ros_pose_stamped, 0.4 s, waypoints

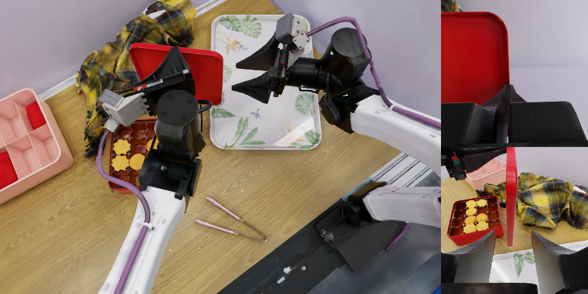R 388 -219 232, 70 72 -1, 72 -70 -1, 51. L 467 -114 296, 97 -22 -7, 6 -7 100, 2. Camera 150 -5 752, 24 -16 -96, -58 -82 -1
right_pose: {position: {x: 0.3884, y: -0.2191, z: 0.2322}, orientation: {x: -0.656, y: -0.273, z: -0.646, w: 0.279}}
right_gripper: {position: 0.0507}
left_pose: {position: {x: 0.4671, y: -0.1141, z: 0.2963}, orientation: {x: 0.583, y: 0.443, z: 0.439, w: 0.520}}
left_gripper: {position: 0.0018}

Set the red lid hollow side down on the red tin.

right_pose: {position: {x: 0.3881, y: -0.2186, z: 0.2321}, orientation: {x: -0.655, y: -0.275, z: -0.647, w: 0.277}}
right_gripper: {position: 0.0502}
left_pose: {position: {x: 0.4655, y: -0.1182, z: 0.3176}, orientation: {x: 0.570, y: 0.438, z: 0.434, w: 0.543}}
left_gripper: {position: 0.0000}
